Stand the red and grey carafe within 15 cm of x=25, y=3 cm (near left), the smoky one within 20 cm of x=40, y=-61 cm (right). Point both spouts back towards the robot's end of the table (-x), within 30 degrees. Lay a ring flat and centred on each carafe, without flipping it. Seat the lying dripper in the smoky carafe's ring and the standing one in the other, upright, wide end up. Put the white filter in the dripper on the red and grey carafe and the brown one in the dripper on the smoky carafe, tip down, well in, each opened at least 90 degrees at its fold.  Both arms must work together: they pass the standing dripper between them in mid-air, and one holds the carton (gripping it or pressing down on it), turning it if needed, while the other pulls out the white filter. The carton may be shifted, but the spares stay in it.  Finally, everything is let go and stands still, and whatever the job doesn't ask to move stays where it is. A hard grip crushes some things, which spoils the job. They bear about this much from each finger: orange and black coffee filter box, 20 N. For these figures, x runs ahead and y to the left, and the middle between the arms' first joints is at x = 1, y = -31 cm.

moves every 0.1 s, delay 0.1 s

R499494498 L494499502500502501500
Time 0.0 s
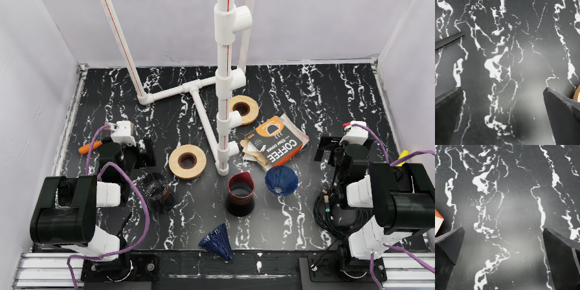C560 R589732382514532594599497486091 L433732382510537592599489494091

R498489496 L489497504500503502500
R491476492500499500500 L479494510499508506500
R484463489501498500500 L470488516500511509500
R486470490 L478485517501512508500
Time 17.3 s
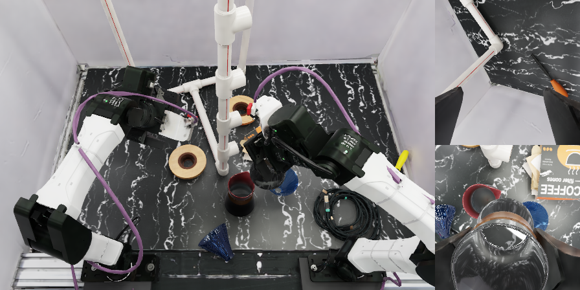C560 R527679343459574553575495566068 L455686377520584550469554421091

R527520513497495497490 L512504467493509508500
R522517514498493498490 L509504467493508508500
R520518515498492499490 L508505467493508509500
R526523519497492499490 L513506462493511510500
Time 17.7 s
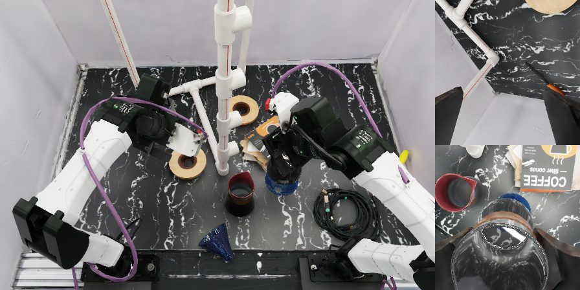C560 R537682348460576552575494566068 L462687370521588542458547423091

R523520516497494499490 L509504468494509509500
R520519515498493500490 L506505468494508509500
R518520516498491501490 L506505469494508509500
R523525520497492501490 L511506465493511510500
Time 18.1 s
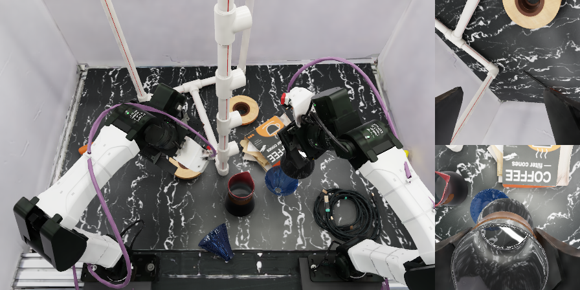C560 R547686354462576552576494565068 L468689362521591535446541426091

R520523517497494500490 L508504470494509509500
R518525517496492500490 L506505472494508509500
R517527517496491501490 L507506473494508510500
R523530521495492502490 L513507470493510511500
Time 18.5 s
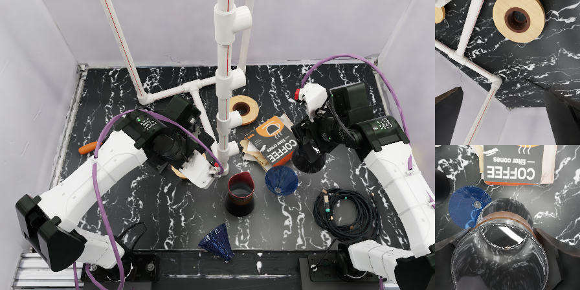C560 R556689360462577551575493566068 L474690354521593529436535432091

R520528517496494502490 L509506476494508509500
R518528516496493502490 L510506480494507509500
R518528515497492503490 L512503482495507509500
R523530519497492504490 L519503479494510509500
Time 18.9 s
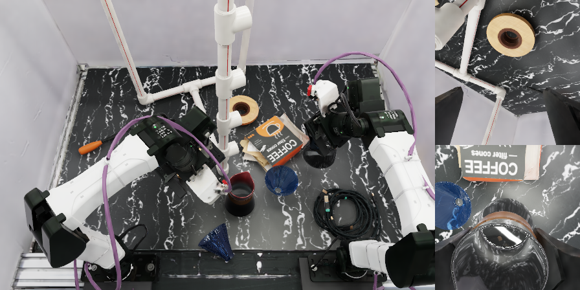C560 R564694366463578550575494566068 L480694347517596521426527438091

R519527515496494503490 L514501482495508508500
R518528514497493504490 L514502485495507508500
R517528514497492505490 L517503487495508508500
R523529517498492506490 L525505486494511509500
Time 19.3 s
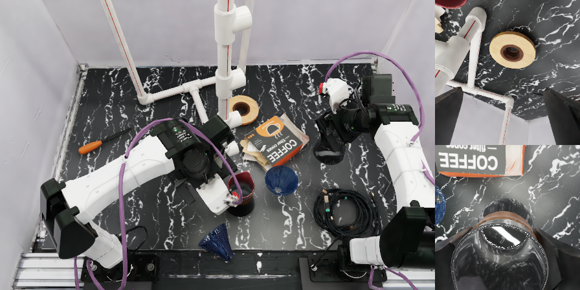C560 R573699371463579549575494566068 L487696343514598515419520445091

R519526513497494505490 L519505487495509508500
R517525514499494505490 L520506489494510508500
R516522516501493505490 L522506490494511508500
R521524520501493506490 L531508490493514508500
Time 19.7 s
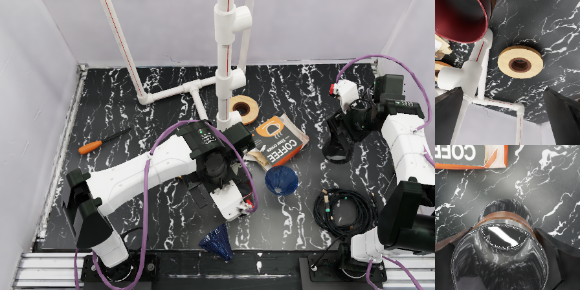C560 R582707375462579547574496567068 L497700341509599510413513453091

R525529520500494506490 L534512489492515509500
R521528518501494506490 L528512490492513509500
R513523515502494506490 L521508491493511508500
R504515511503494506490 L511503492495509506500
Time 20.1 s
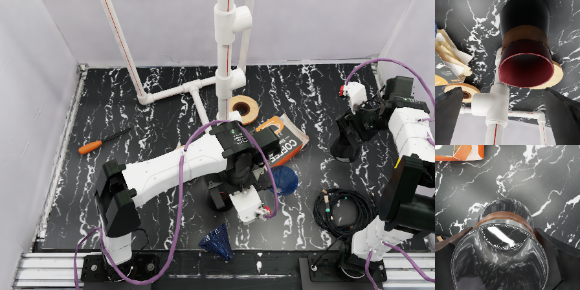C560 R592716380461580546574497568068 L510706340505600504407506464091

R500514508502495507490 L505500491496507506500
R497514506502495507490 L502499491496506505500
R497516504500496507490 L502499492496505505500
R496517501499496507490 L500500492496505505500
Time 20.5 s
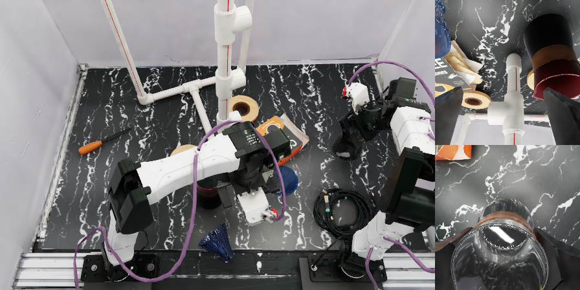C560 R594718383460579548572495569068 L513707339504600502405504469091

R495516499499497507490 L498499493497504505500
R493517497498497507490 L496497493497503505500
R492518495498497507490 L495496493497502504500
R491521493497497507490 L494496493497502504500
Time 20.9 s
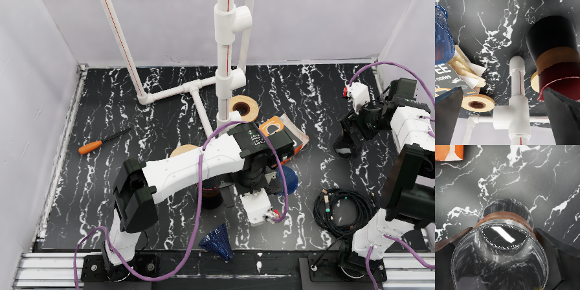C560 R595719385461578549572493569068 L514708339503600502404503471091

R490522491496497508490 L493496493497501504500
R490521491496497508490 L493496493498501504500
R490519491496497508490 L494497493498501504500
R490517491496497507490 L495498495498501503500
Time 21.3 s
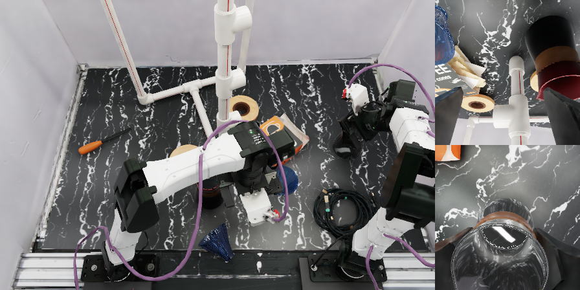C560 R595721385461578549572493569068 L514707338501600501404502471091

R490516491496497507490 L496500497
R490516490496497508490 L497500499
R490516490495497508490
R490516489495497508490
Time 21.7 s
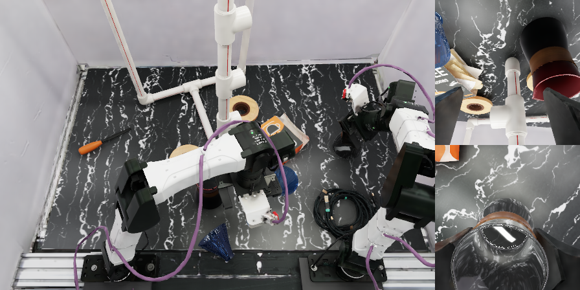C560 R595721385460577549572493569068 L513707337499600499404499472091

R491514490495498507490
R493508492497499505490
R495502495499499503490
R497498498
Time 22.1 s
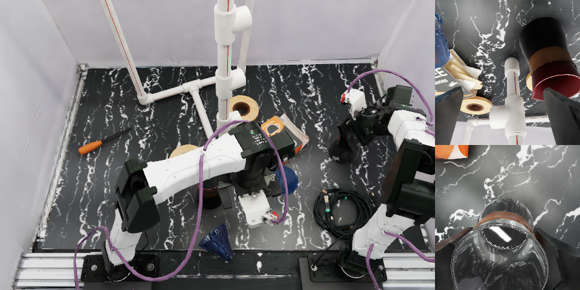C560 R593725383455577546571499571068 L513707337499600499404499472091

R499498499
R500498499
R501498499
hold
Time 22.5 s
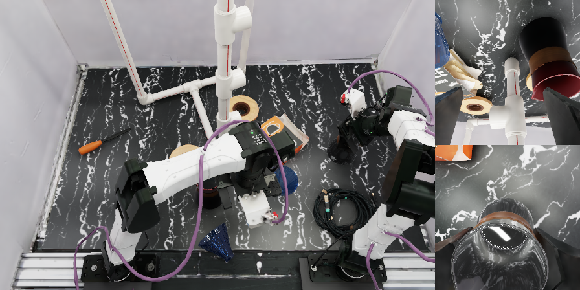C560 R593725383454576546570500571068 L513707337499600499404499472091

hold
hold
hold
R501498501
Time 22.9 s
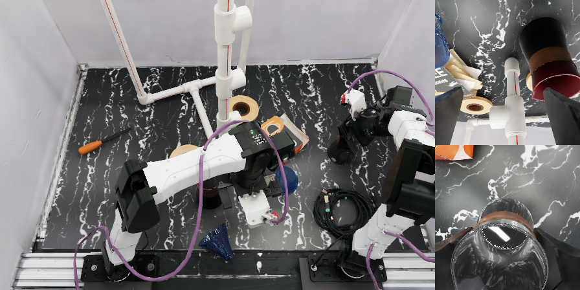C560 R593725383454576545570500571068 L513707337499600499404499472091

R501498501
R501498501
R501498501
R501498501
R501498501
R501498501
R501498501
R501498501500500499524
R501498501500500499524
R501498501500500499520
